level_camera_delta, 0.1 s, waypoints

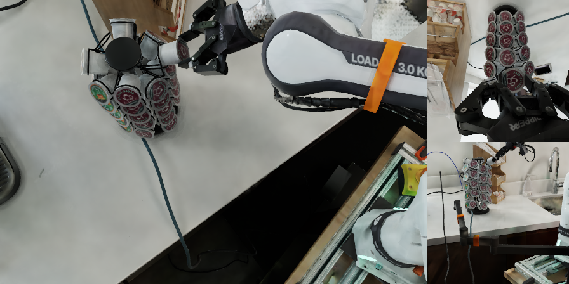R -52 694 325, -71 70 -2, 1 -1 -100, 49. Camera 1029, 0 98 22, 100 0 0

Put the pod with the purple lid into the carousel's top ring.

R491506500501500500460
